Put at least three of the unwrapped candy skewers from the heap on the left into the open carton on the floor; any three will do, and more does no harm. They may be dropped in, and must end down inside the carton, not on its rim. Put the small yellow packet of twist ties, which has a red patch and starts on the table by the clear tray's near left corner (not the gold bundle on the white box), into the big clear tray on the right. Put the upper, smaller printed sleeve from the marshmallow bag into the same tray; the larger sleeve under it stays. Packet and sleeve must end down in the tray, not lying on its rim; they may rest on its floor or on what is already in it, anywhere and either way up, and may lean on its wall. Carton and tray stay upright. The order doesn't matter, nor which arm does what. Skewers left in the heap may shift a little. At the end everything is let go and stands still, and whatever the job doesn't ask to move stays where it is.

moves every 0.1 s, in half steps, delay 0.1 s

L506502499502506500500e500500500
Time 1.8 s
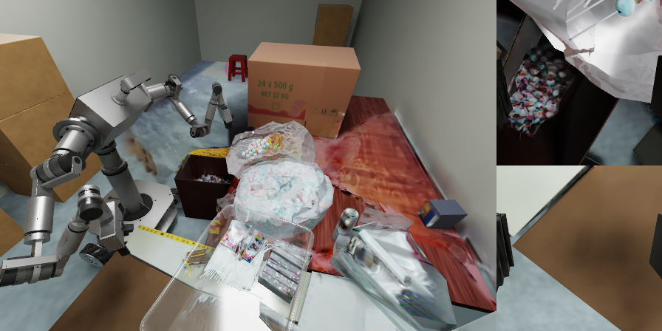C540 R385696359496600506542507410072e351673325 L469699573523597496539487409072e431688553

R497500495 L520508497508524500500e499502502
R497502495 L539514493515544501500e499504504
R497502497 L552520487518558500500e497504505
R497500497 L559530480521570501500e497506505
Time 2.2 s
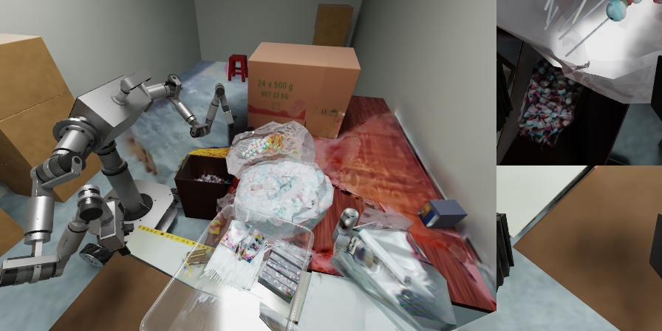C540 R385696359497600506542507410072e352673325 L476700572523597497516493402072e431688553

R497500497 L557538472519574502500e498508507
L550540469515570503500e498506507
L544540469511564503500e499504506
L533534474509548502500e499504504
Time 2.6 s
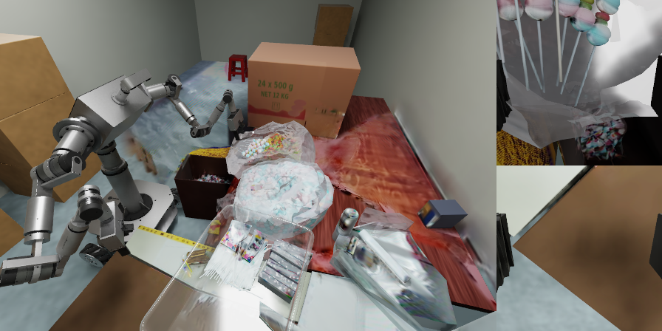C540 R385697359496600506542507410072e351673325 L488708566521598498463506407072e430689554

L517522484505528503500e499504502
L504510493502512501500e499502502
hold
hold
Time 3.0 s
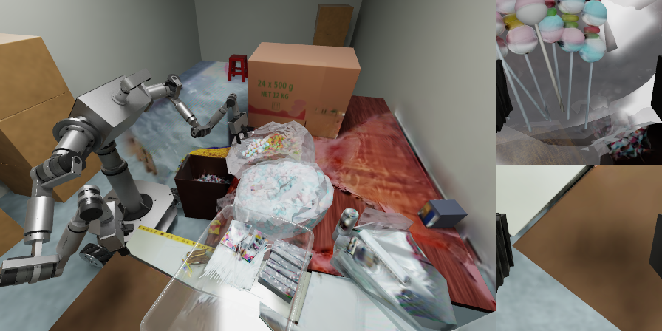C540 R385697359496600506542507410072e351673325 L492712563519598497447508416072e430689555

hold
hold
L496510507500500500460
L493520514500500500460
L495516512500500500474
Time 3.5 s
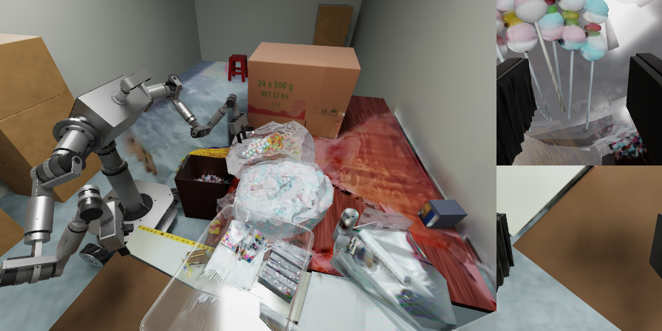C540 R385696359496600506542507410072e351673325 L491713564519598497446508416041e430690556

L496514509500500500486
L495518514
L494514510
L494516510
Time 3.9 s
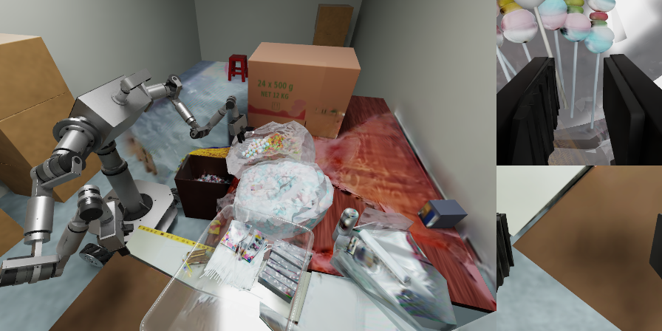C540 R385696359496600506542507410072e351673325 L490717566519598497446508416022e427693557

L493520514
L494514510
L496514509
L495520514
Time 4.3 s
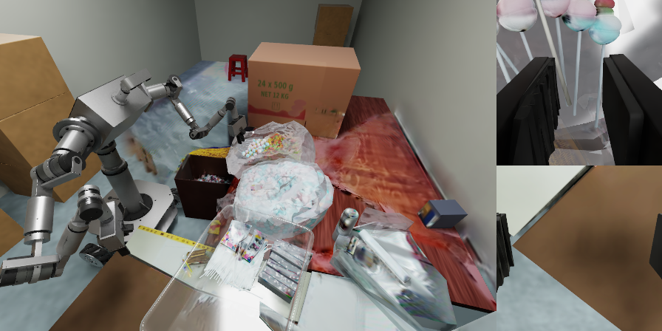C540 R385696359496600506542507410072e351673325 L489720568519598497446508416022e425695559

L495514512
L494516510
L495522512
L496516507
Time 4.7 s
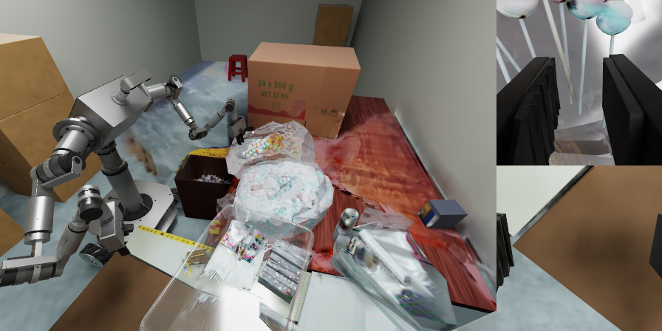C540 R385696359496600506542507410072e351673325 L488724571519598497446508416022e423697561

L499516504
L499524506
L499518504
L500518502
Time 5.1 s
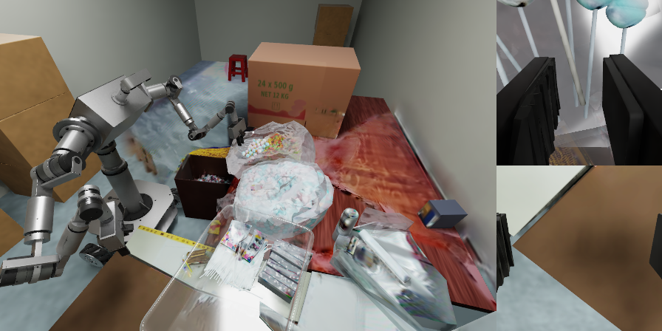C540 R385696359496600506542507410072e351673325 L488727572520598497447508416022e421699562

L504524501
L502518500
L502518500
L504524499
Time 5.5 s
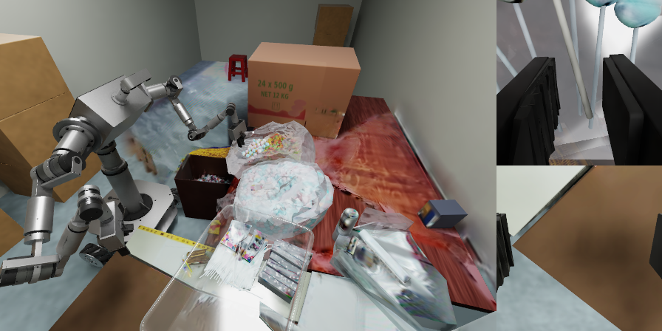C540 R385696359496600506542507410072e351673325 L489731573520598498447509416022e420700563

L500516500
L500518500
L504526499
L502518500
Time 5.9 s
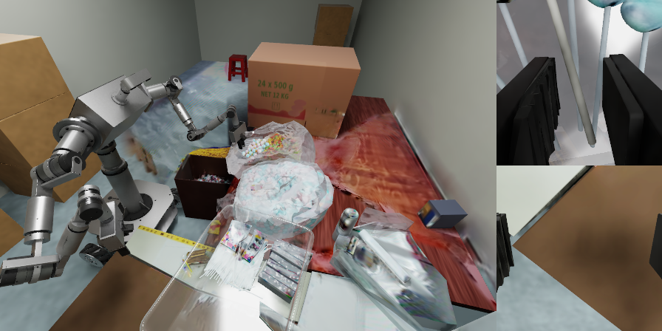C540 R385696359496600506542507410072e351673325 L490735573520598498447509416022e418701564

L500512500
L502512500
L502508500500500500478
L500502500500500500478
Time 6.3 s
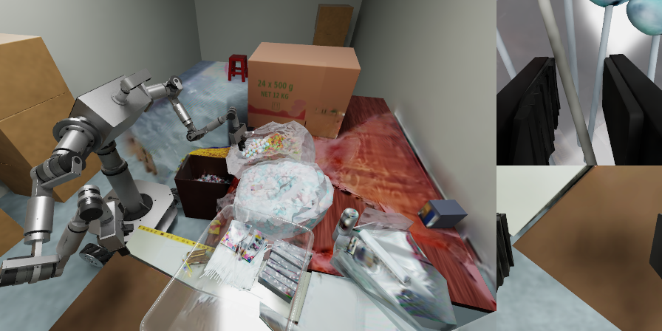C540 R385696359496600506542507410072e351673325 L491738573520598498447509415014e417702564

L498500500500502500494
hold
hold
hold
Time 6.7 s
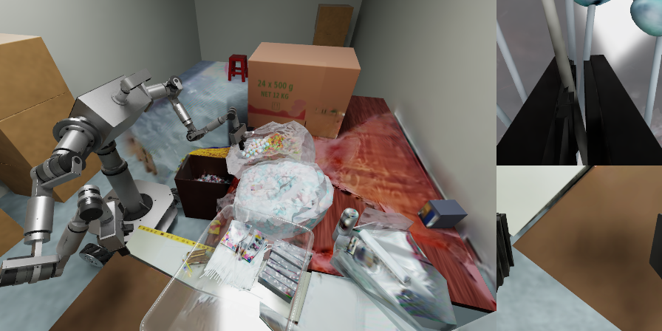C540 R385696359496600506542507410072e351673325 L491738573520598498448509415004e417702564

L500484500
L500468500
L501450498
L504436499
